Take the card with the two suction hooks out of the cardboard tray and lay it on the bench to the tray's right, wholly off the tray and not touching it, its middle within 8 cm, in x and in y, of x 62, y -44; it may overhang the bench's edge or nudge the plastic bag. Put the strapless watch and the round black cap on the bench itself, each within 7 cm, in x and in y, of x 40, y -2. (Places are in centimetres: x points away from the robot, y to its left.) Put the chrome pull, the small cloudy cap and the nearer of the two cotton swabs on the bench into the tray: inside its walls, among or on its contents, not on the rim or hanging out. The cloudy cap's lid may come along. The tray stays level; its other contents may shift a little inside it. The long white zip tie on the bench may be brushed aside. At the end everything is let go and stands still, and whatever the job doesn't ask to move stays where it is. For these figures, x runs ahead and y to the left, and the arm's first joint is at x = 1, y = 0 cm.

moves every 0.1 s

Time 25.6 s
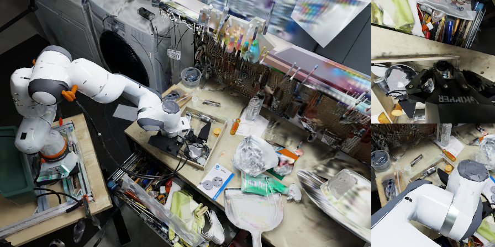C555 R476802423494600503411493546037e384666417

R500501499500500500460
R501503498500500500468
R501502498500500500476
R501502498500500500476
R501502498500500500476
R501502498
R501502498
R501502498
R501502498
R501502498
R501502498
R500496498
R499489497
R498478497
R497466497
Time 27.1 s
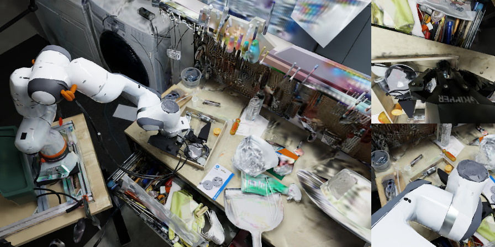C555 R475802423494600503412493546025e383666417

R496457498
R496450500
R493454504500502500490
R489461507501505500490
R479471514501510500490
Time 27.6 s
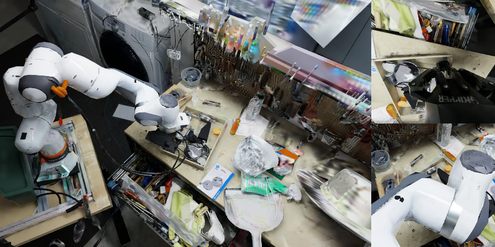C555 R474793422494600503413494549025e378663418

R469479522501514501490
R462483529501517501490
R459483533502519500490
R459483533502520498490
R459483532502520497490
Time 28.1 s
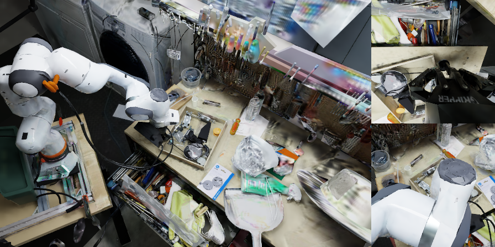C555 R462793431492600504426492566025e370660420

R460484531501521497490
R460484531501521497490
R461484531501521496490
R462484530501520496490
R462486529501519496490
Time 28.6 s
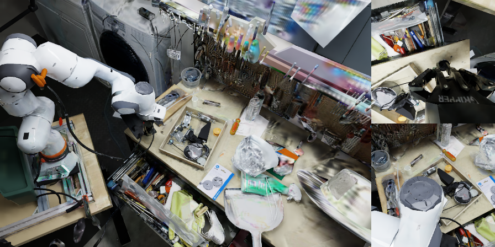C555 R447793441493600505445492583025e359657422

R462487529501519496490
R464491528501520496490
R465494527501521496490
R476493520501516497490
R480496517501515497490
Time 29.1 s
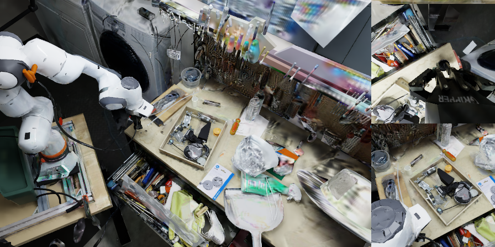C555 R434795450495600505465493593025e350655423

R485498515501514497490
R488498513501512497490
R491501512501509497490
R495501510502506497490
R497501509502504497490
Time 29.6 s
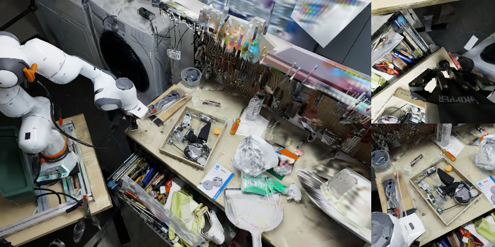C555 R429799452496600505476494597025e349655424

R500499508502503497490
R502499508501502498490
R503500509
R504501509
R505502508
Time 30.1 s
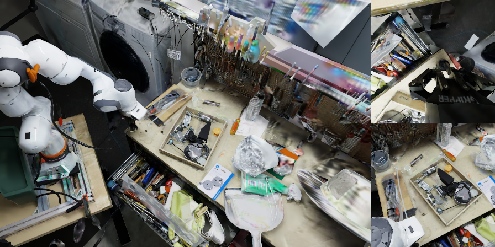C555 R428802453497600506478494597025e350655424

R505503507
R505500507
R505500506
R505500506
R505500506
R505500506
R505500506
R505500506
R505500506
R505500506
R505500506
R505500506
R505500506
R505500506
R505500506501501499514
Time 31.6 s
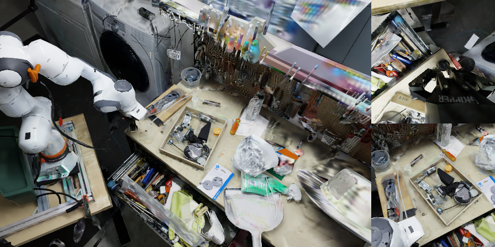C555 R428802453497600506478494597025e351655425

R505499506501501499508
R505498506501501499508
R505496506
R505479506
R505464506
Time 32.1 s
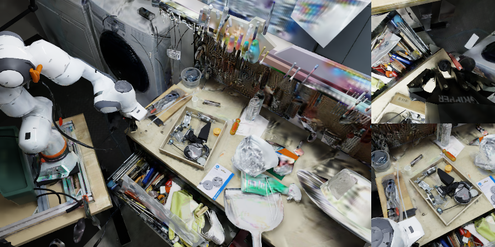C555 R429803453497600506478494597032e351656425

R508456504
R510451501
R515456496501508499517
R519462491500516500517
R527472486499522501514
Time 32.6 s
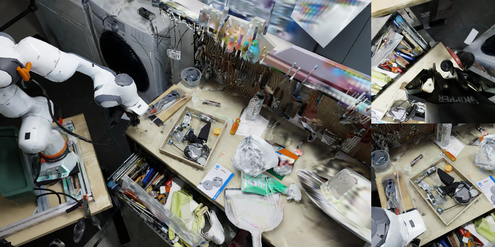C555 R434792453500600507487494599047e345655424

R534479483499525502505
R539483482498526502500
R542487482498527503500
R544490483498528503500
R545491483499528504500
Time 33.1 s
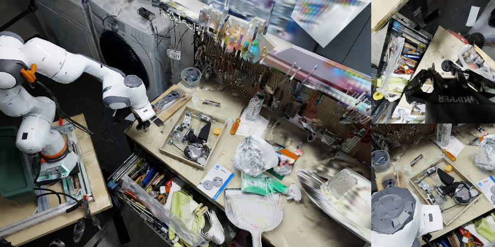C555 R447789446503600505522495598050e352656423

R546491483499528504500
R546491482499527504500
R546490482498527503500
R546490482498528503500
R533490487498520503500
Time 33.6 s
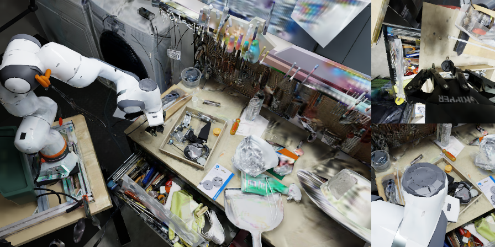C555 R462789439503600503554496584050e364658421

R531490488499518503500
R528489488499517503500
R528488487498517503500
R521488490498512503500
R519488491499510503500
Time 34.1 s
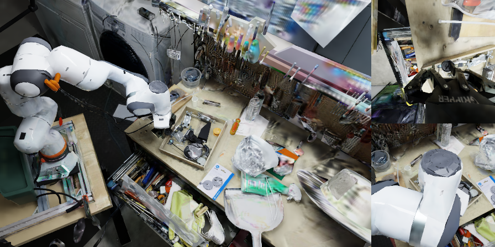C555 R471789436502600502570497572050e371660420

R516488492499509503500
R515488491499509502500
R514488491498508502500
R512488492498507502500
R511487493499506503500
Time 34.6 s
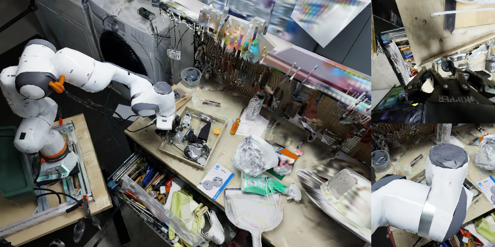C555 R476789434502600501577498564050e375661419

R511487493499506503500
R511487493499506502500
R508487494499504502500
R505488495499502502500
R503488496
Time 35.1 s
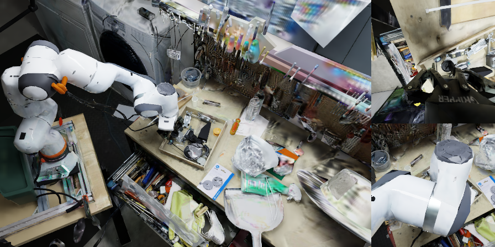C555 R478789433502600501580498560050e377662419

R502487496
R502487496
R502487496
R501489497
R499492498
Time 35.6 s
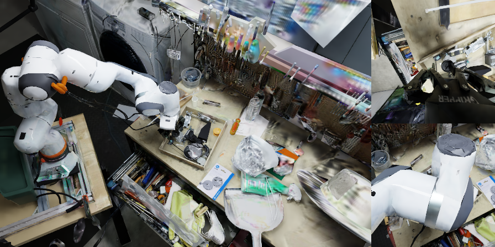C555 R479787432501600501580499560050e377662419

R498495499
R497497499
R497498500
R498499500
R498499500
R498500500
R498500500
R498500500
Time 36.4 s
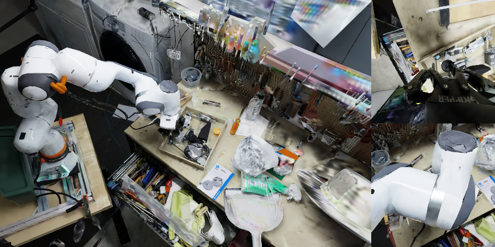C555 R479786432500600500580500560050e376662419

R497501500
R498501500
hold
hold
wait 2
R487500506504500503500
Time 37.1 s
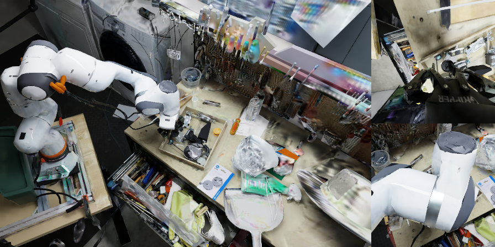C555 R478786432500600500580500560050e376662419

R474500511508500506500
R461499516512500508500
R456498519514499509500
R453496519514499509500
R453496519515499509500
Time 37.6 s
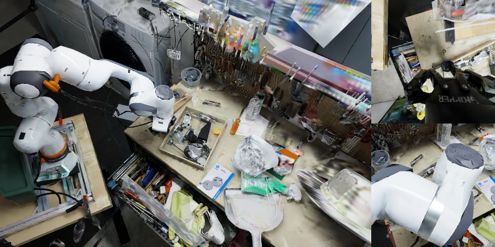C555 R465787437489599513581501558050e371660419

R453496520515499509500
R454496520515498509500
R454496519515498509500
R455496520515499508500
R456499519515499508500
